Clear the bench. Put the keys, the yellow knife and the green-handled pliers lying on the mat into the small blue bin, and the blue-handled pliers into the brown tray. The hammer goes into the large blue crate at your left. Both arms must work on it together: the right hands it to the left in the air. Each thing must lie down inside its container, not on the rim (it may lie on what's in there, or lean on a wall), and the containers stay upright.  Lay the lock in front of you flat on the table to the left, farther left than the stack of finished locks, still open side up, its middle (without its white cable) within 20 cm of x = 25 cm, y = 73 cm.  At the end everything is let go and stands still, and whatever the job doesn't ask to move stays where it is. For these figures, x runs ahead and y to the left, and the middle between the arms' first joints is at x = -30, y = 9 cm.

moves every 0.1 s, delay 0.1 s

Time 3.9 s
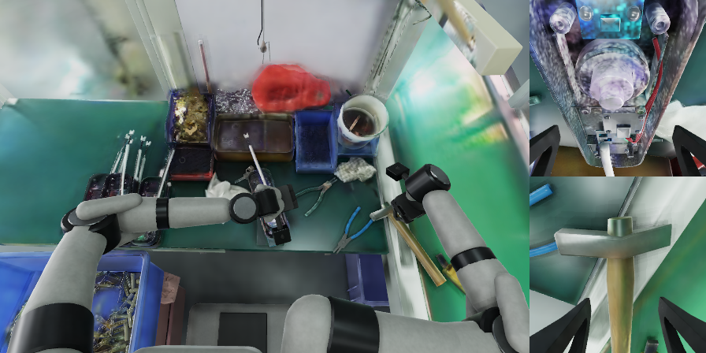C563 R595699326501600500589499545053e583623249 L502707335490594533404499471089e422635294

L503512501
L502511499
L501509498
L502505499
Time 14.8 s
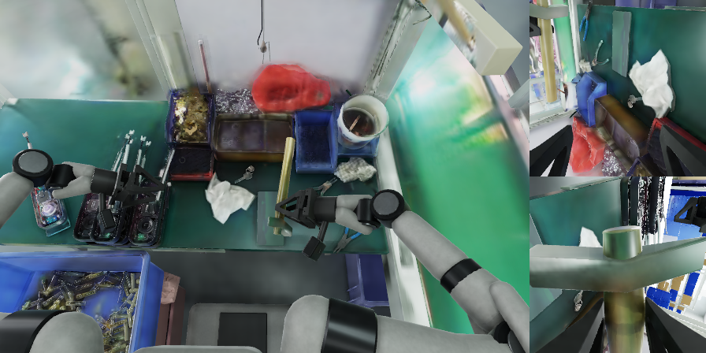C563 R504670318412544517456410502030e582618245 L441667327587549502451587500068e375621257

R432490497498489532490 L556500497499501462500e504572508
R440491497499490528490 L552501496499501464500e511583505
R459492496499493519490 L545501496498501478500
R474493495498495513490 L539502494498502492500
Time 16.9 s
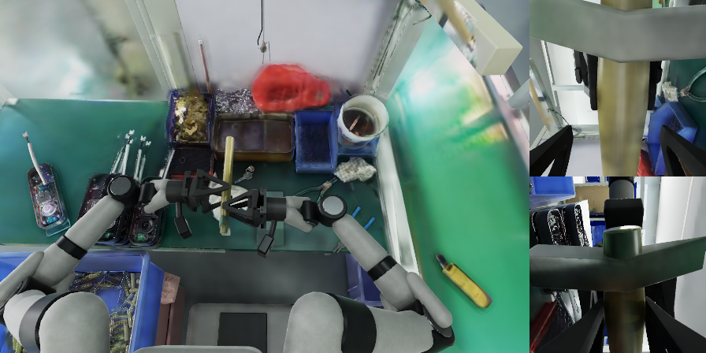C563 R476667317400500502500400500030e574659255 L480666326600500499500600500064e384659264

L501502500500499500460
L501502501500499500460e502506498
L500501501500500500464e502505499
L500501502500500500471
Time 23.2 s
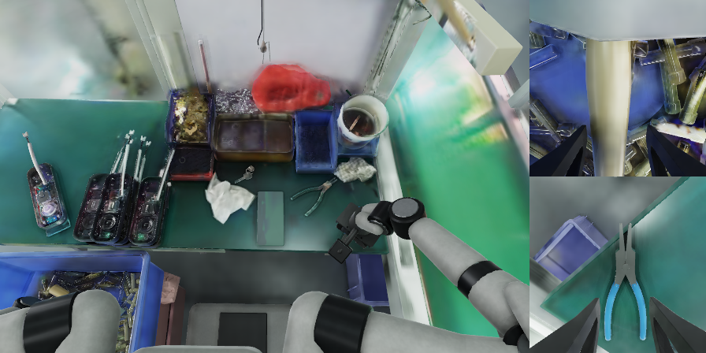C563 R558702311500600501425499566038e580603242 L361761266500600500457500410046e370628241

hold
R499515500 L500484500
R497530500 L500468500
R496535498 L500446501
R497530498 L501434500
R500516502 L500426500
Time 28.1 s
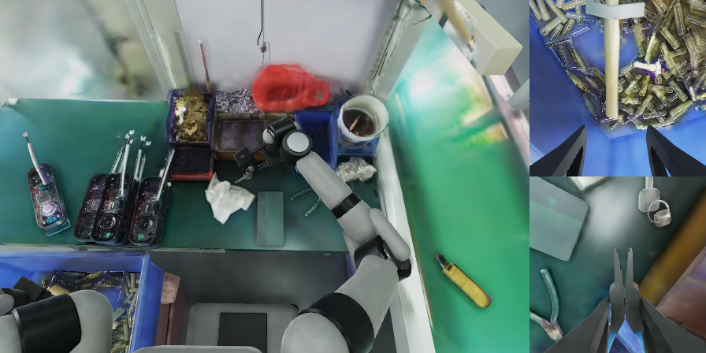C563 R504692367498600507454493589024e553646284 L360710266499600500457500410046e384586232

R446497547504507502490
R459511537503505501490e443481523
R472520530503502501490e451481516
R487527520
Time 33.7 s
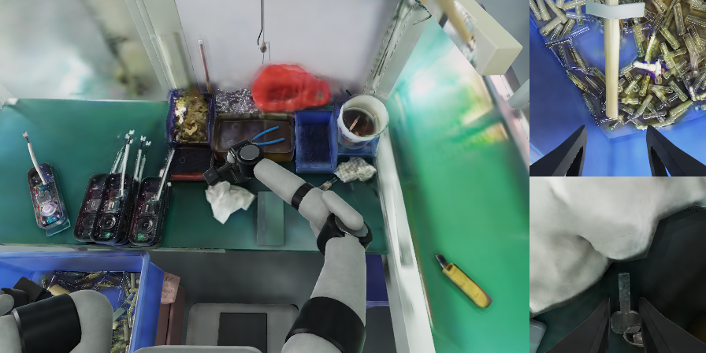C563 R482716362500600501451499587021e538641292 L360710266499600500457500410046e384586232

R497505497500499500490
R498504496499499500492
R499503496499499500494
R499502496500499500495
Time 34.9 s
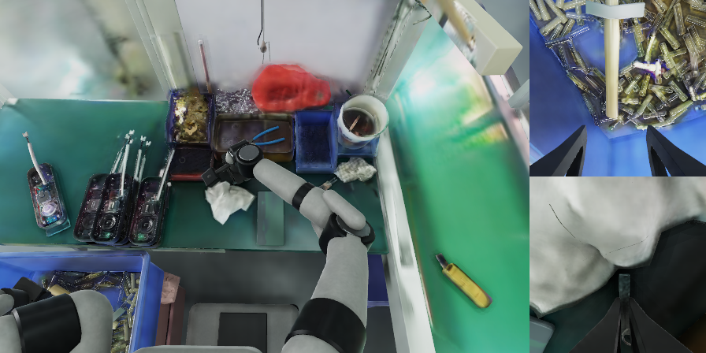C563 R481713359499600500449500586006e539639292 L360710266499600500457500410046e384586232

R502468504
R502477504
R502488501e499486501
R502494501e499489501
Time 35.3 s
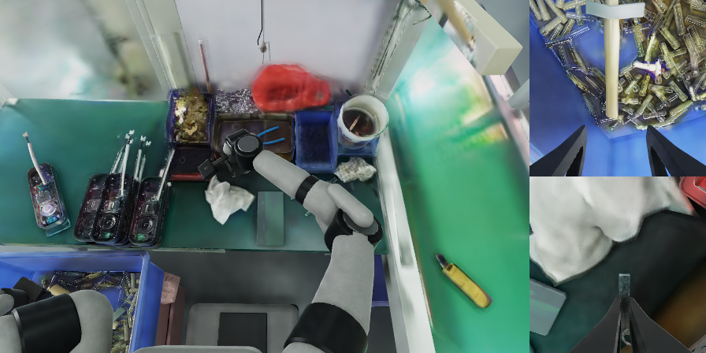C563 R481703360499600500449499586006e540634292 L360710266499600500457500410047e384586232

R501494503
R502497503
R501497503
R501497503
R501497502
R500498502
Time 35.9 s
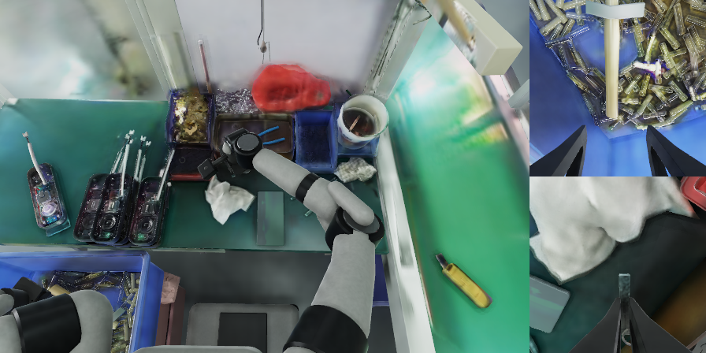C563 R481702360499600500449499586006e540632292 L360710266499600500457500410047e384586232

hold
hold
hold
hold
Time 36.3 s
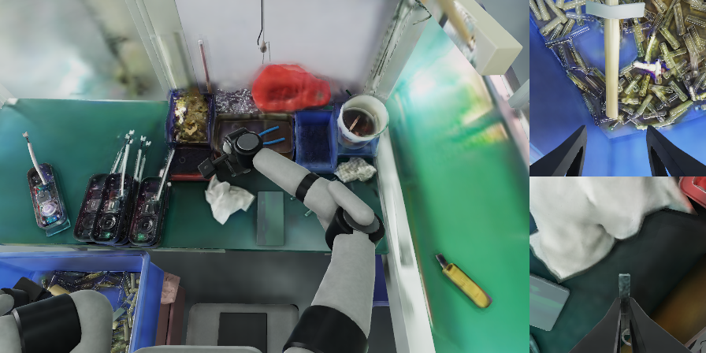C563 R481702360500600500449499586006e541631292 L360710266499600500457500410047e384586232

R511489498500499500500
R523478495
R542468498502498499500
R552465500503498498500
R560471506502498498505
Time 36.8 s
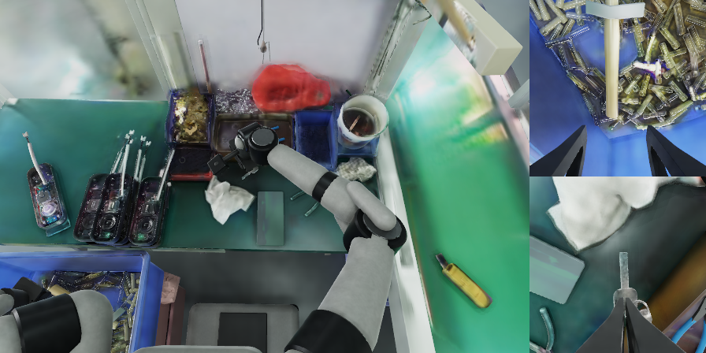C563 R491693359499600502448497585001e548626288 L360710266499600500457500410047e384586232

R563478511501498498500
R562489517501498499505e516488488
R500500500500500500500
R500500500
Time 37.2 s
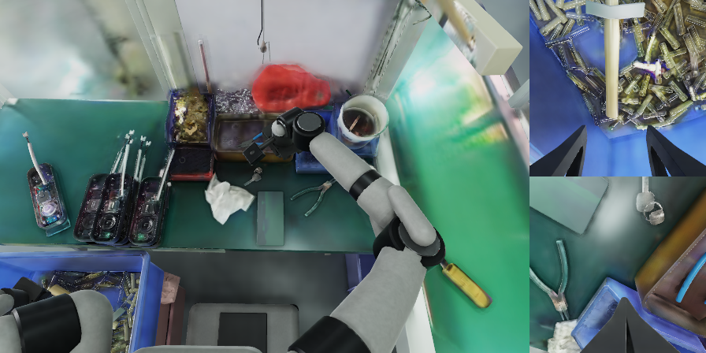C563 R514686364501600505448496585000e557620282 L360710266499600500457500410047e384586232

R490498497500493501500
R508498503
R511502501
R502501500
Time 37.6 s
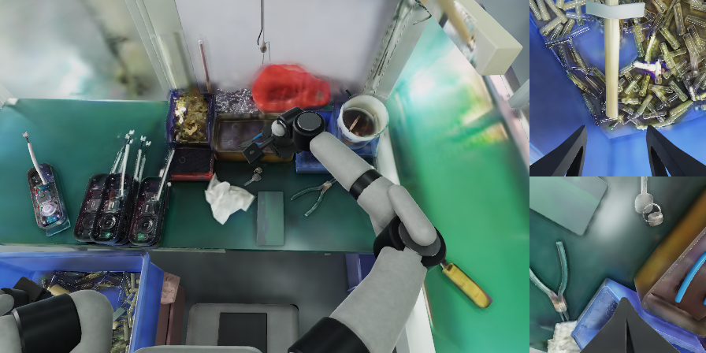C563 R511685363499600505445496584000e557619282 L360710266499600500457500410047e384586232

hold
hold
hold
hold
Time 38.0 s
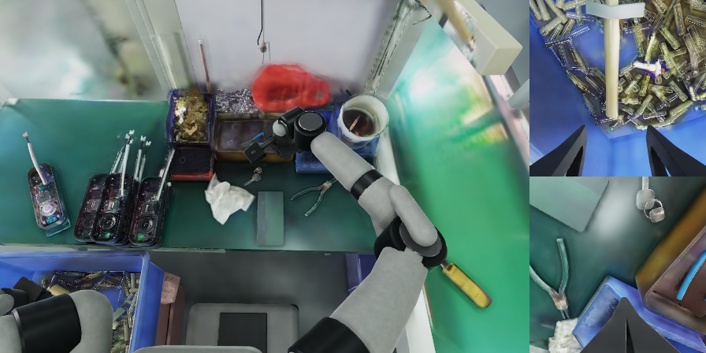C563 R512685363500600505445496584000e556619282 L360710266499600500457500410047e384586232

R488507497499499500524
R477512494498499500524
R463523491497498500516
R458531489497498499500
R460536489497498500500
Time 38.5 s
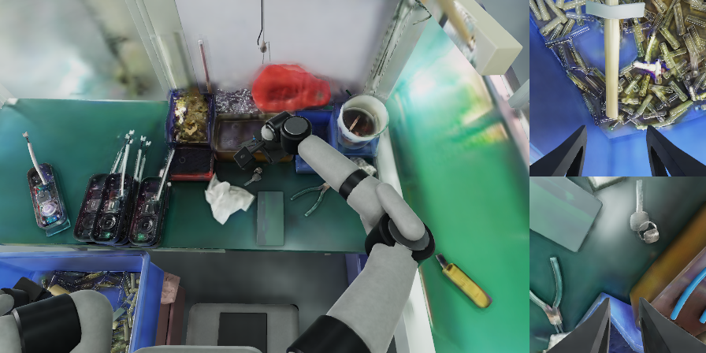C563 R503690362501600503444497583022e553622285 L360710266499600500457500410047e384586232

R465536492498498500500
R479529495
R487522496498500500500
R494510499
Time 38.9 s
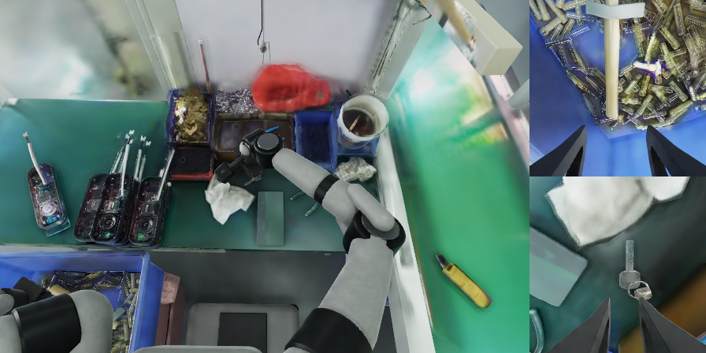C563 R491703359501600501441500581022e547629289 L360710266499600500457500410047e384586232

R498503500
hold
hold
R494512499
R488523498501500501500
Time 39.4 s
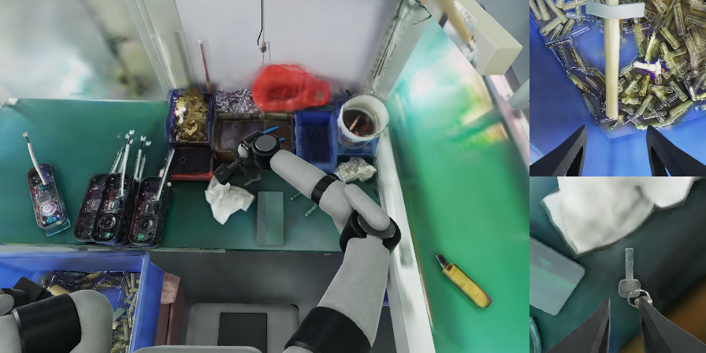C563 R490705359501600500441500581022e545631289 L360710266499600500457500410047e384586232

R489528497
R494526496
R499516500
R498509500
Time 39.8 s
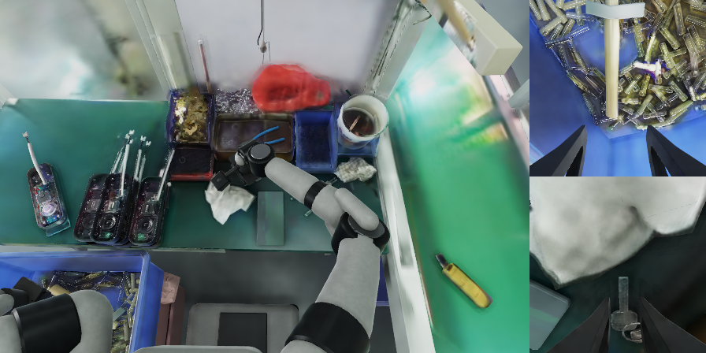C563 R487714358500600501441499581022e543635290 L360710266499600500457500410047e384586232

R498506500
R499506499
R500506499
R500505499
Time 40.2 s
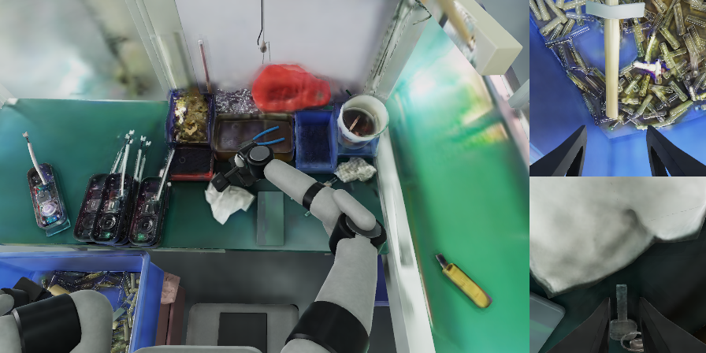C563 R487716358500600501442499581022e542636290 L360710266499600500457500410047e384586232

R500505499
R500505499
R500505499500500500495
R500505499500500500495
R500505499500500500490
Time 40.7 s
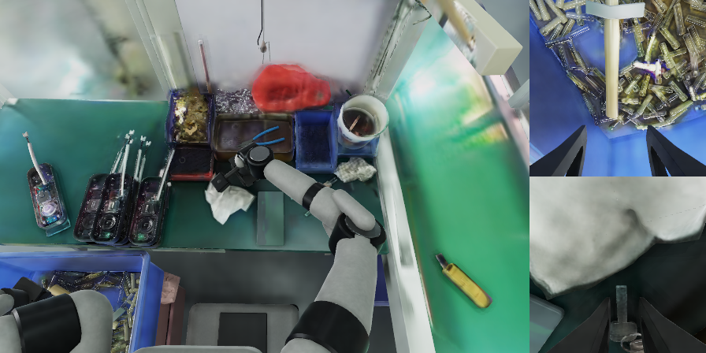C563 R487716359500600501442499581021e542637290 L360710266499600500457500410047e384586232

R500504498500500500490
R500504497499500500492
R500504498499500500495
R501504497499500500495
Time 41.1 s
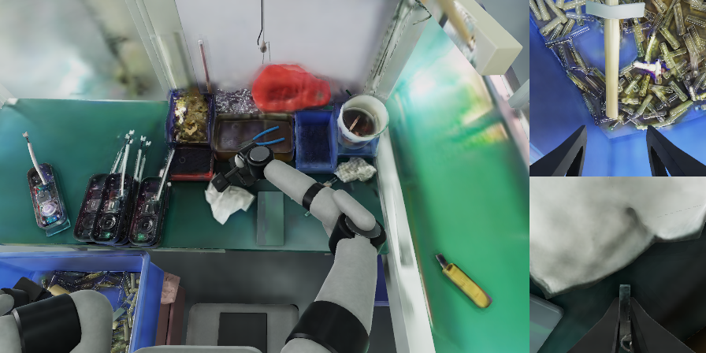C563 R487716359500600501442499581007e542637290 L360710266499600500457500410047e384586232

R501503497499500500495
R501503497499500500495
R500503497499500500495
R500492497499500500505
R500482497
R500471499
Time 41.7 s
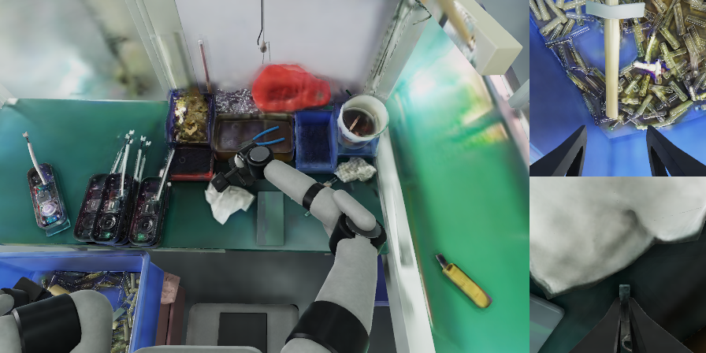C563 R487715358500600501441499581006e543636290 L360710266499600500457500410047e384586232

R502465501
R502471501
R502479501
R503491499
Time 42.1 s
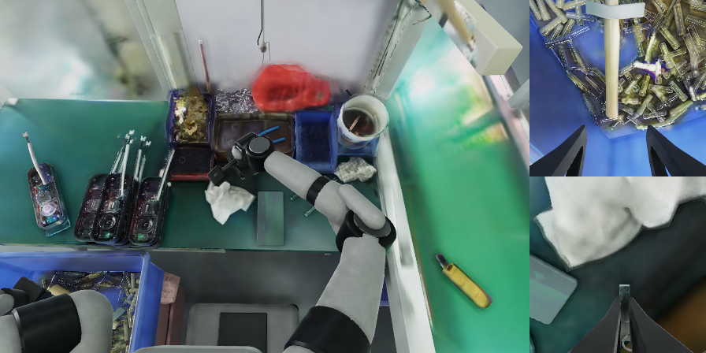C563 R486704358500600501440499580006e544631290 L360710266499600500457500410047e384586232

R502497498
R502499499
R501499499
R501499499
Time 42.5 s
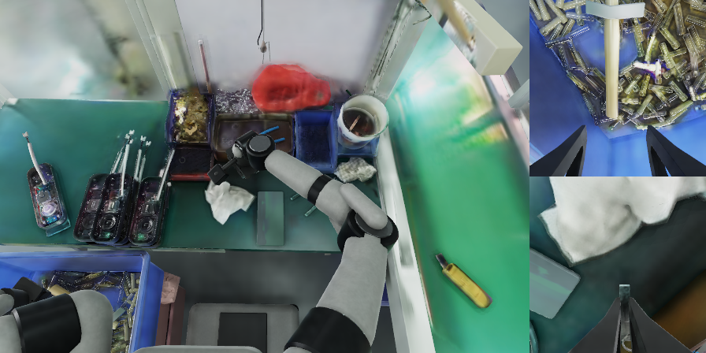C563 R487703358500600501440499580006e545630290 L360710266499600500457500410047e384586232

R501499499
hold
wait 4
R512486498501501500500
R524474496
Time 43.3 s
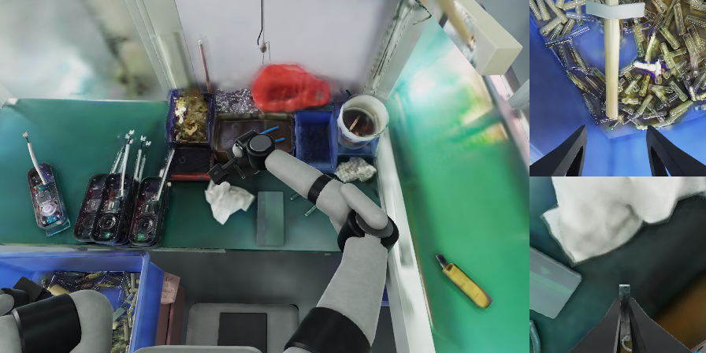C563 R487702357500600500441500581006e546629289 L360710266499600500457500410047e384586232

R544464502503501499500
R556462507503501499500
R564471515502501499500
R564481522502501499500
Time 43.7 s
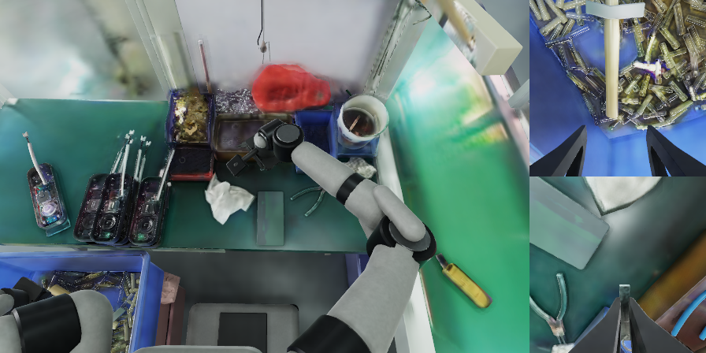C563 R504688359500600504442497581006e555621283 L360710266499600500457500410047e384586232

R565494528502502499500
R562502530
R554516529501501499500
R542526525
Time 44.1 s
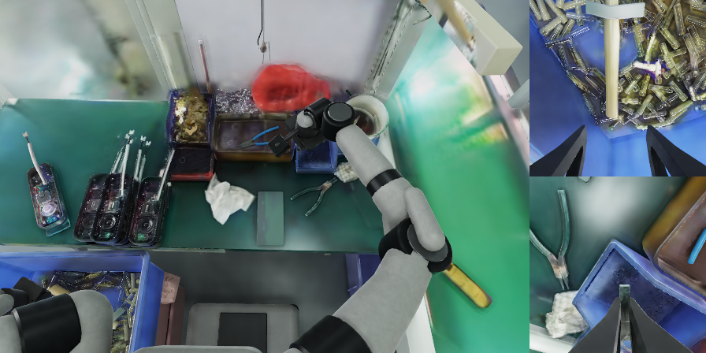C563 R530683371501600507445494583006e558620282 L360710266499600500457500410047e384586232

R514539517
R497547513500497501500
R493547509
R492544507
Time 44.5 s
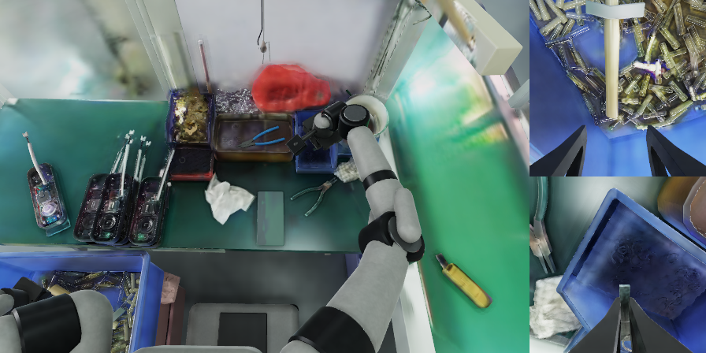C563 R539697378502600508445495583006e553628287 L360710266499600500457500410047e384586232

R495535504
R494529500
R494516500
R496507500
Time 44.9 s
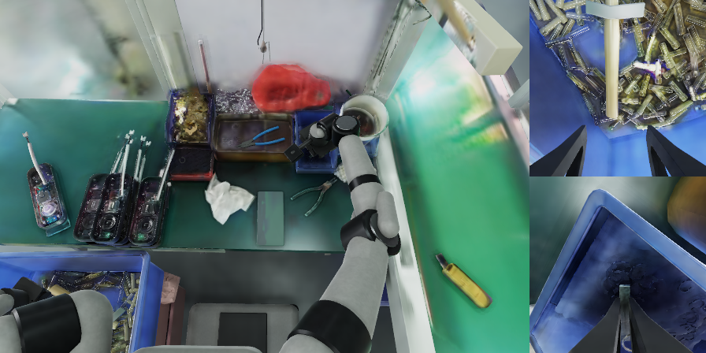C563 R539709379502600507444495583006e547634290 L360710266499600500457500410047e384586232

R497502500500499501514
R498502500500499501514
R498503500500499500510
R498502500
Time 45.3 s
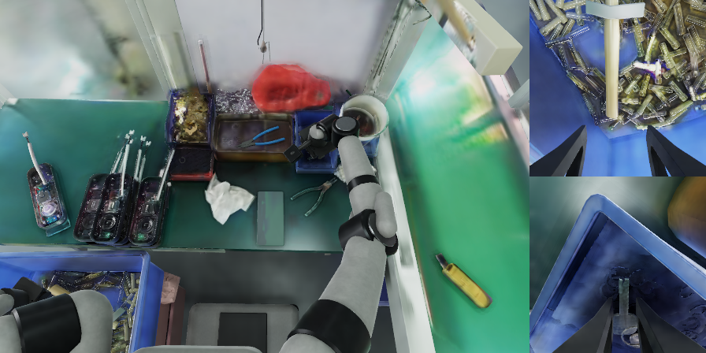C563 R538710379501600507444495583018e547635290 L360710266499600500457500410047e384586232

R498502499
hold
hold
hold
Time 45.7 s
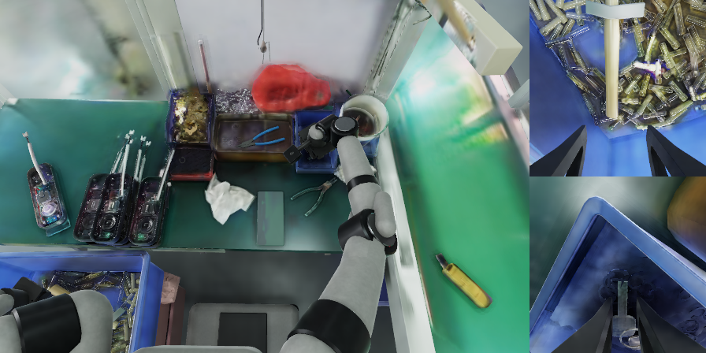C563 R538710379501600507444495583019e547634290 L360710266499600500457500410047e384586232

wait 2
R500485499
R499469498
R500450490501503498500
R501442483501507496500
R499469463501509494509
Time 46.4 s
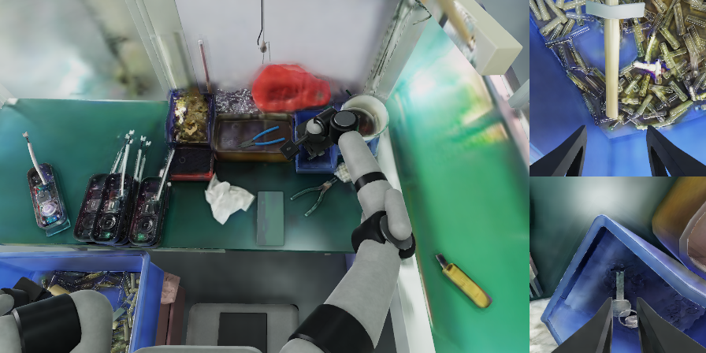C563 R534698376501600507445495583019e553629286 L360710266499600500457500410047e384586232

R496497450501511494509
R494521443499509495505
R496523451500509496500
R497513468501506497500
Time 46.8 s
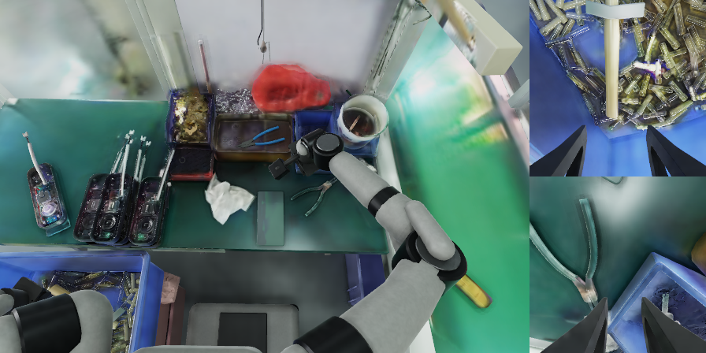C563 R531699357510599506455499589026e563620276 L360710266499600500457500410047e384586232

R497507480500504498500e508502491
R499501493e505503496
R503500497
R503500499
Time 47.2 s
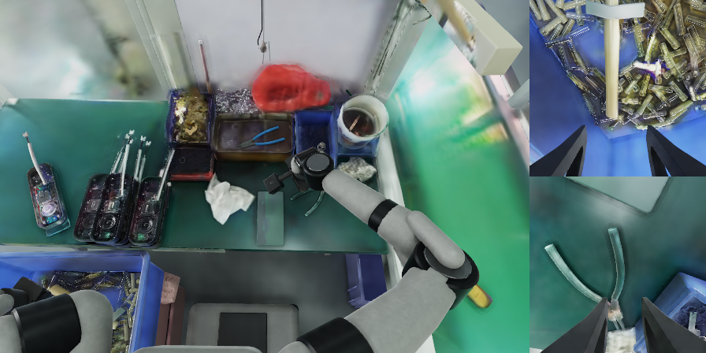C563 R529702350512599507459499591026e566620272 L360710266499600500457500410047e384586232

R503499499
R502500499
R503500499
R502500500
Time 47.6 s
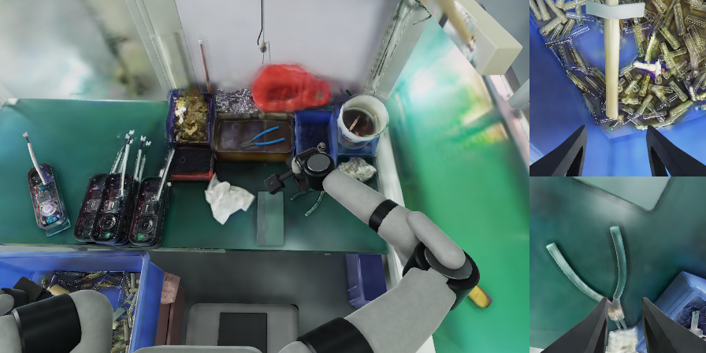C563 R529702349512599506460499591026e566620272 L360710266499600500457500410047e384586232

hold
hold
hold
R503514502
R506529504
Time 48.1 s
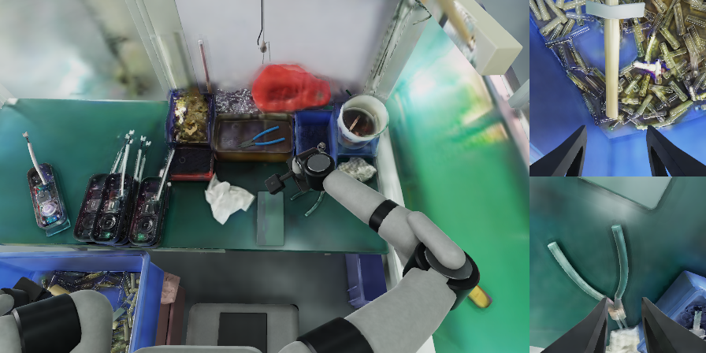C563 R530702349513599506460500592026e566621272 L360710266499600500457500410047e384586232

R505535502
R498531500
R495518500500497502500
R495510501
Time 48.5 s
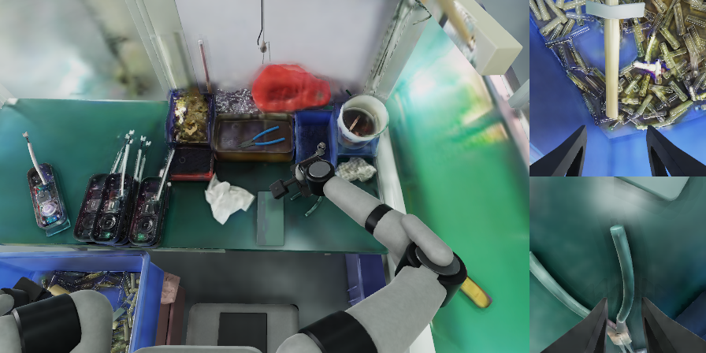C563 R533713350513599506461500592026e566626274 L360710266499600500457500410047e384586232

R497506501
R498505501
R496504501
R497504501
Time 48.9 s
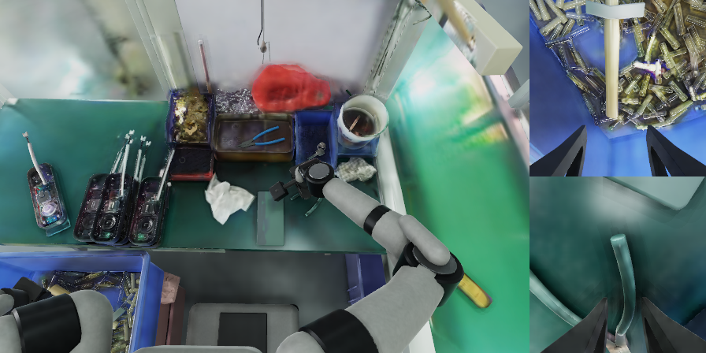C563 R533715350513599506461500592026e566627274 L360710266499600500457500410047e384586232

R497503501501499500473
R496502501501499500473
R496501501501499501487
R496501500500499501491
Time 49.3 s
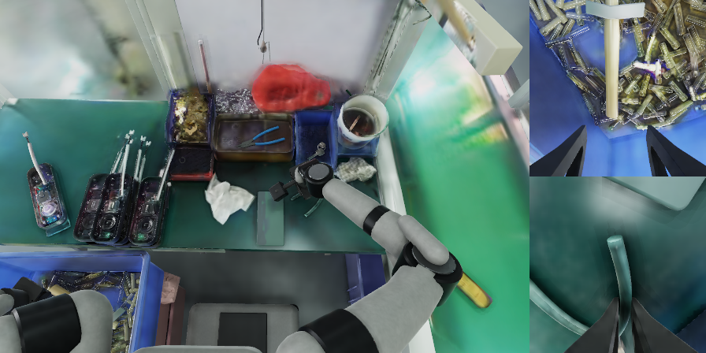C563 R533716350513599506461500592010e565628274 L360710266499600500457500410047e384586232

R497501501500499501491
R496501501500499501491
R495490499
R493479497
R493468496
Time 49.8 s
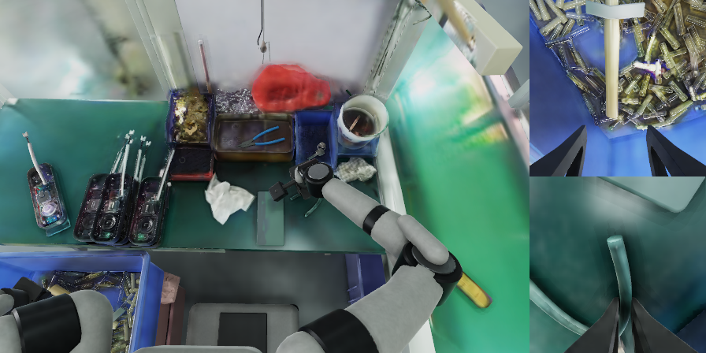C563 R531715350512599506460500592010e565627274 L360710266499600500457500410047e384586232

R497463497
R501469498
R500478498
R500489499
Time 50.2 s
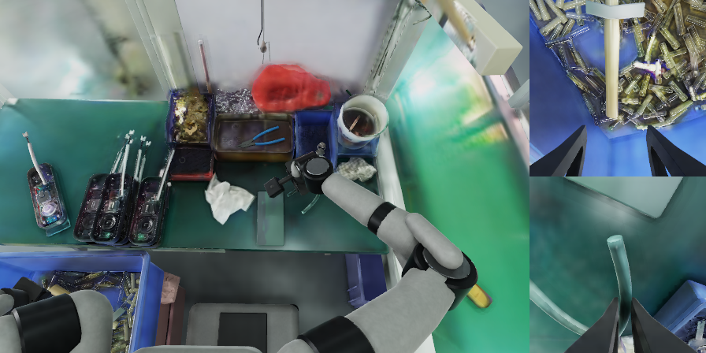C563 R529704348512599506459499591010e567621272 L360710266499600500457500410047e384586232

R501494500e503501498
R502497500e503503498
R502498500
R503500498
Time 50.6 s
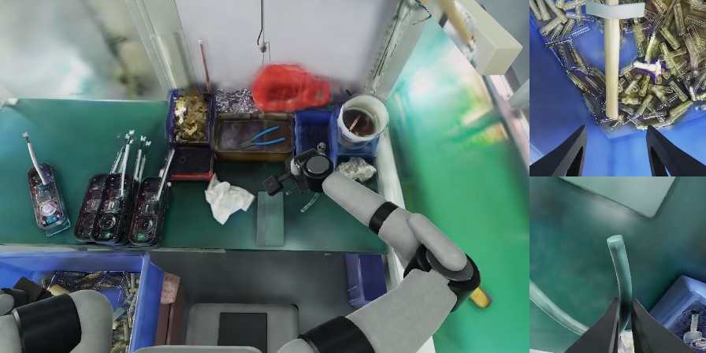C563 R528702348512599506459499591010e567621272 L360710266499600500457500410047e384586232

R502498500
R501498500
R501498500
hold
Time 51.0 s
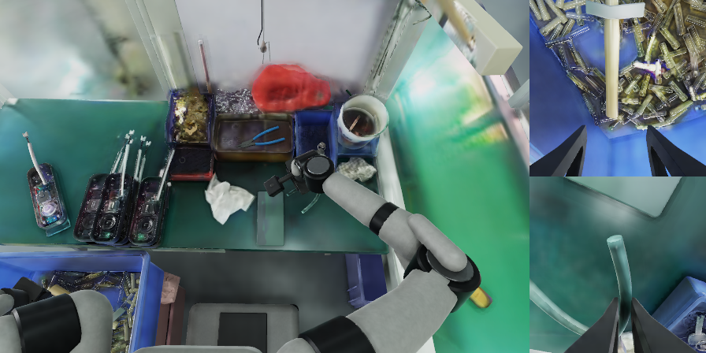C563 R529702348512599506460500591010e567621271 L360710266499600500457500410047e384586232

R501498501
hold
hold
hold
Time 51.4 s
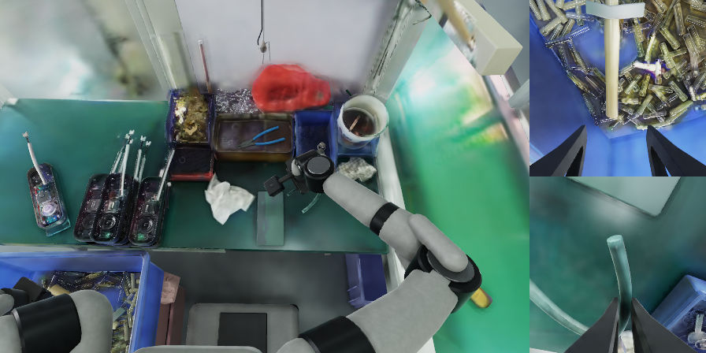C563 R529702348512599506460500591010e567621271 L360710266499600500457500410047e384586232

hold
R498485507502492499491
R496469513503484499491
R498459528505476499491
R503461538506472499491
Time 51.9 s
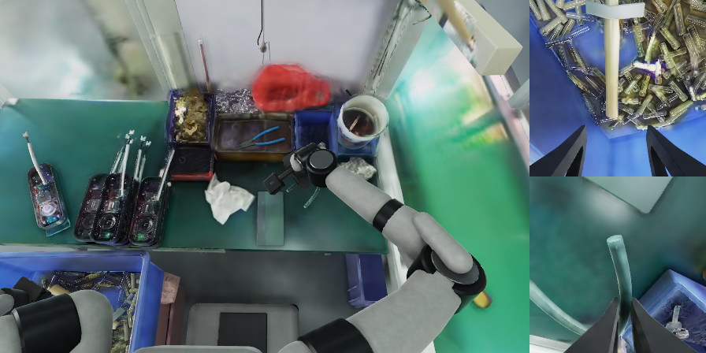C563 R527694351511599511445497584010e567619272 L360710266499600500457500410047e384586232

R512479548505472498491
R512492554504471499491
R506507554503471500491
R502518549502471501491
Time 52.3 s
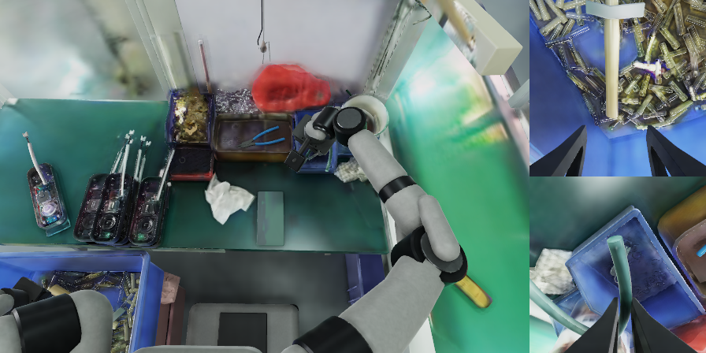C563 R535683373509597524417494556010e561620279 L360710266499600500457500410047e384586232

R495535528500482502491e460531533
R485547509497493503491e474530518
R485551499497497502491
R490546496498498502491
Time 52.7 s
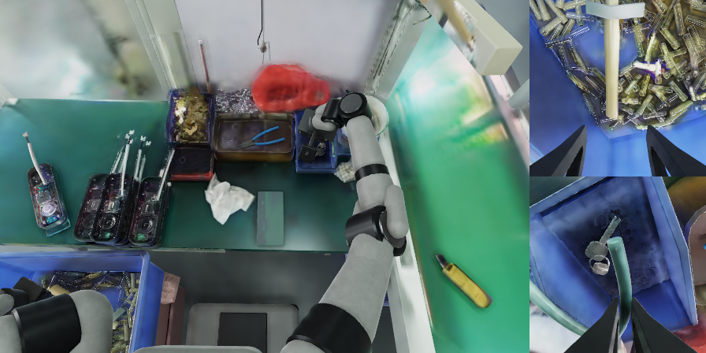C563 R537694384505596527408494538009e548630290 L360710266499600500457500410047e384586232

R495534497
R495526499
R492513501
R492507499
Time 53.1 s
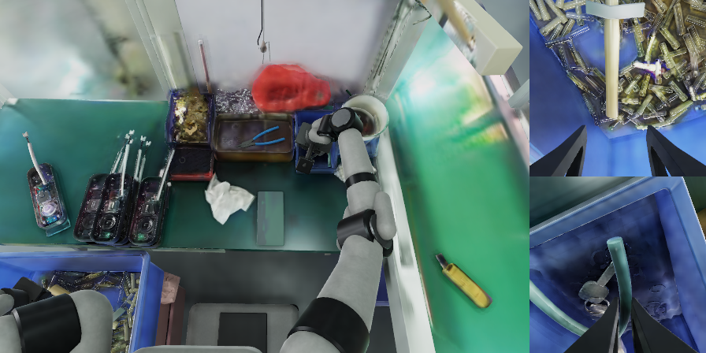C563 R537706383505597526407495537009e546636291 L360710266499600500457500410047e384586232

R495502500500500502515
R497502499500500501515
R496503499499500501513
R495503499
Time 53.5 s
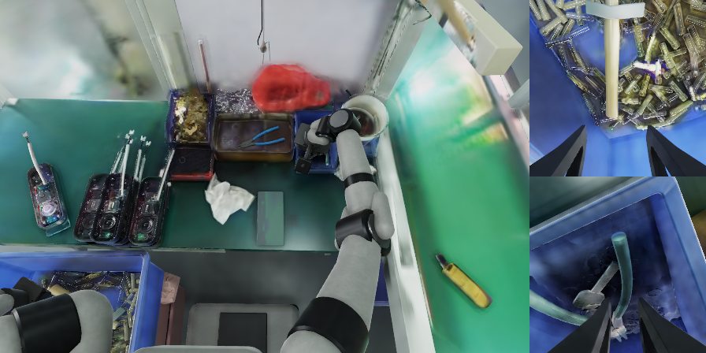C563 R536707384504596526408494538022e545637292 L360710266499600500457500410047e384586232

R497502499
R497501499
R498501499
R499501499
